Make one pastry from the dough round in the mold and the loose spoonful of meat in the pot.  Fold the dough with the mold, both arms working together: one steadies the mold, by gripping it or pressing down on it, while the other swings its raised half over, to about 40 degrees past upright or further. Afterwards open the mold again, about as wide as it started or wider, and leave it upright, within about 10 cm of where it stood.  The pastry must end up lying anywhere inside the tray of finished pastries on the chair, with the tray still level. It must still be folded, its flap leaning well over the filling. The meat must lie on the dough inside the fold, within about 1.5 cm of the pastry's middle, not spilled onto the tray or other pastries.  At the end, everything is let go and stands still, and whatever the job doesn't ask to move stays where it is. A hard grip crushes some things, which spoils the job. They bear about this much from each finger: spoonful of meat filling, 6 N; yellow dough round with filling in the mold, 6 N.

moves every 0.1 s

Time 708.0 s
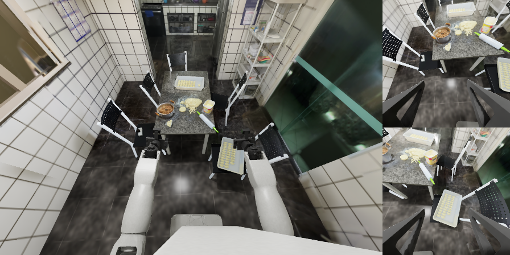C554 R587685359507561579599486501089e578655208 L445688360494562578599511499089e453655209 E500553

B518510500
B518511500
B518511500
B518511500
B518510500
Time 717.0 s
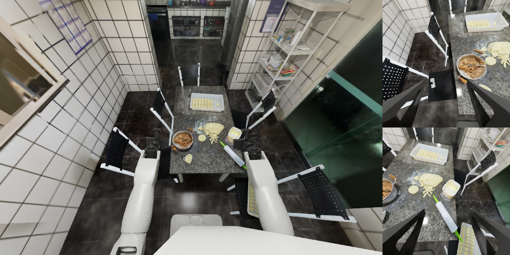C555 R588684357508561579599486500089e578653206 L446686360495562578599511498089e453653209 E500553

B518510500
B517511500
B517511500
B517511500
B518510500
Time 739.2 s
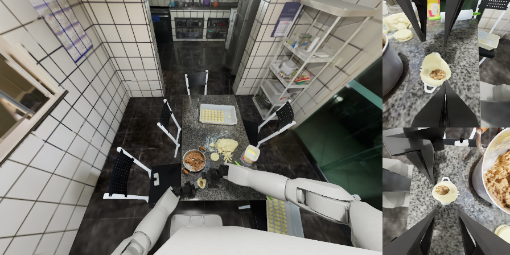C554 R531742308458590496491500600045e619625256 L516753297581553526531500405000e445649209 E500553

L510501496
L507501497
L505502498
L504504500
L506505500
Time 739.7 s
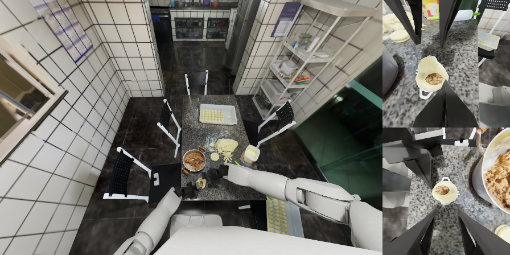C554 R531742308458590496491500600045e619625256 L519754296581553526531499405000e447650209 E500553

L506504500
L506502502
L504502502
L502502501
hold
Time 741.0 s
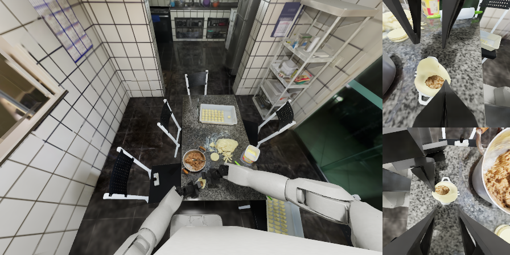C554 R531742308458590496491500600045e619625256 L521756298581553526531499405000e449650212 E500553

L499500506
L499500506
L499500505
L500500505
L500500504
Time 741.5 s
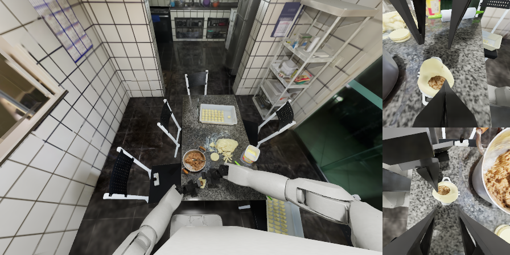C554 R531742308458590496491500600045e619625256 L521756300581553526530500405000e450650214 E500553

L500500503
hold
hold
hold
hold
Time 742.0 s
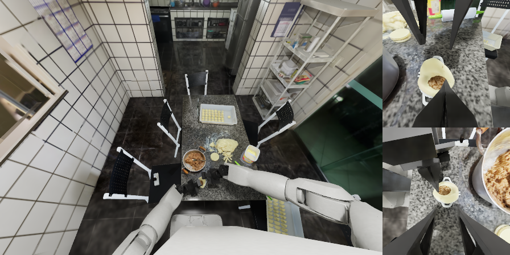C554 R531742308458590496491500600045e619625256 L521756301581553525530499405000e450650215 E500553

hold
hold
hold
hold
hold
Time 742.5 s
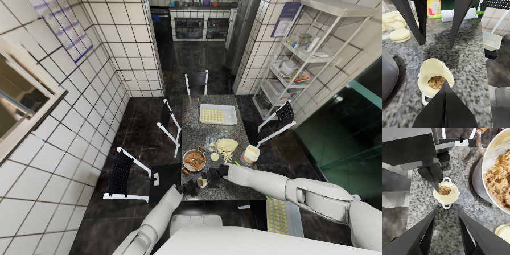C554 R531742308458590496491500600045e619625256 L521756301581553525530499405000e450650215 E500553

hold
hold
R503505500
R506510501
R511521501499500501500
R512526501499499502500
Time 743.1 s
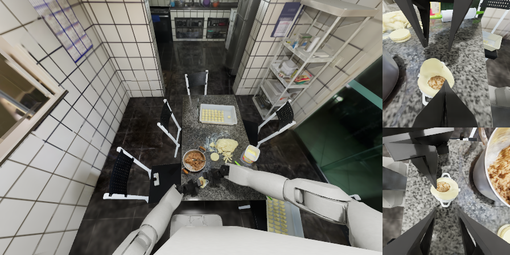C554 R534747309456590496490499600045e617626256 L521756301581553525530499405000e450650215 E500553

R511525500
R505514499
R498511499500500501500
R495512499
R495514499
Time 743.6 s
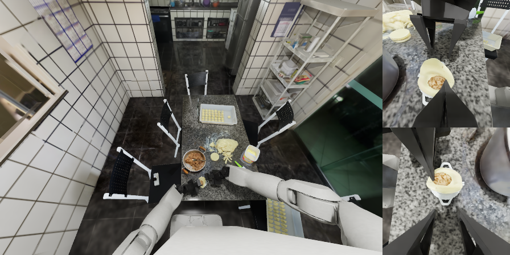C554 R536755309455589496490500600045e613629256 L521756301581553525530499405000e450650215 E500553

R495511498
R495508499
R496507499
R495507499
R495507498
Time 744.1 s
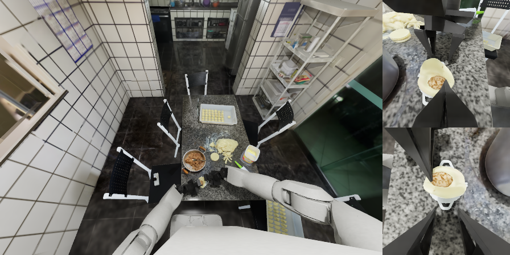C554 R535759309455589496490500600045e609631256 L521756301581553525530499405000e450650215 E500553

R495506498
R495504499
R497502499500499501485
R498502499500500500485
R498502502501500500491
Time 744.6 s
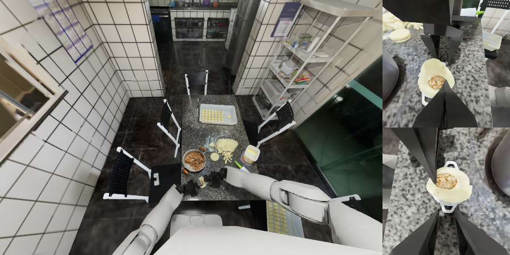C554 R534760307454589493488502599031e607632256 L521756301581553525530499405000e450650215 E500553

R497501505
R497501505
R498501505
R497501505502501499492
R497501505502501499492
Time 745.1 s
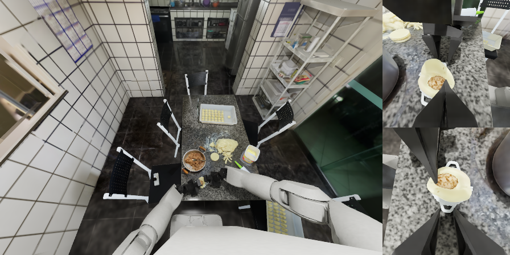C554 R534760307454589492488503599026e607632256 L521756301581553525530499405000e450650215 E500553

R497501506503502500495
R497502506503502500500
R497501507503502500500
R497501507503502500500
R497501506503502500500
R498502506503502499500
R497502506503502499500
R497501506503502500500
R497501507503502500500
R497501507503502500500
R497502506503501500500
R498502506503501500500
R497501507503502500500
R497501507503502499500
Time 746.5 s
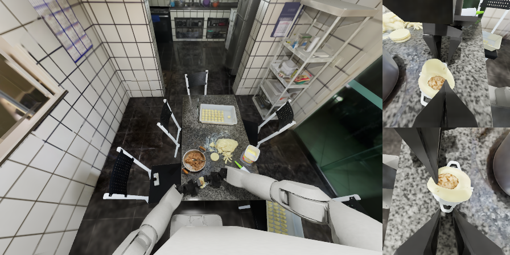C554 R534760306454588492488503599025e607632256 L521756301581553525530499405000e450650215 E500553

R497501507503502499500
R497501507503502499500
R497501507503502500500
R497501507503501500500
R498502505503503499500
R498501505503505498500
R498501503503508496500
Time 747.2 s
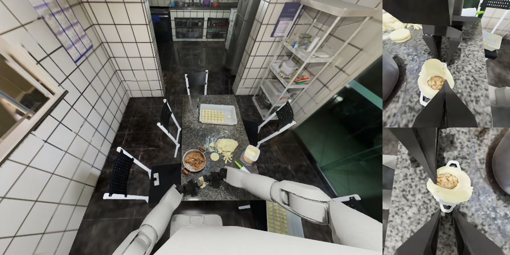C554 R534760307456590494492502600025e608632255 L521756301581553525530499405000e450650215 E500553

R499501500503510495500
R499501498502508496500
R499501495501506497500
R499501497500503498500
R499501497
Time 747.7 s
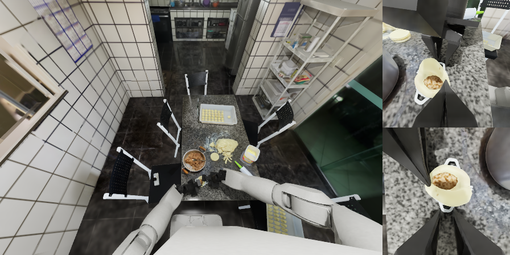C554 R534760308461592502502499600025e609632253 L521756301581553525530499405000e450650215 E500553

R498500497
R500501497
R500501497
R500501498
R500501498
R500501498
R500501498
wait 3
R500500499500498501500 L499500499
R500500499500496501500 L499499498500499500500
R500499498500494502500 L498500497500497500500
R501499499499492502500 L497499497500496500500
R501499500499491502500 L497502493499496500500
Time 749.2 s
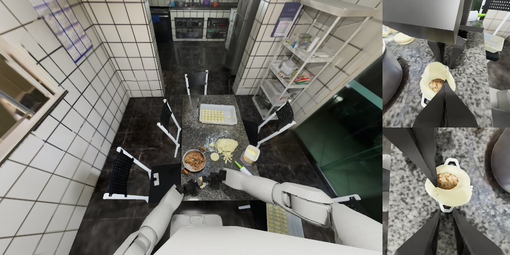C554 R534760306459591498494500600024e609632254 L522754301581552529533500406000e450650213 E500553

R500498502500491502500 L497503493499497500500
R499498503500491502500 L498502496500497501500
R500498504500491502500 L499502498500496501500
R500498504500491502500 L499503498499496501500
R500499504500491502500 L500502497499497500500
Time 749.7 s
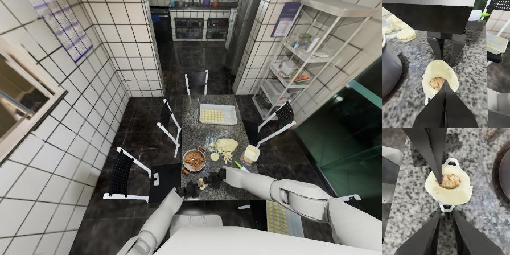C554 R534760305457590490479500598024e607631257 L521755300579552533538500408000e450650210 E500553

R500499505500493502500e495502500 L501501498500497500500
R500499505501494501500e496503498
R499499502501497501500 L500501500500498501500
R499499502
R499499503
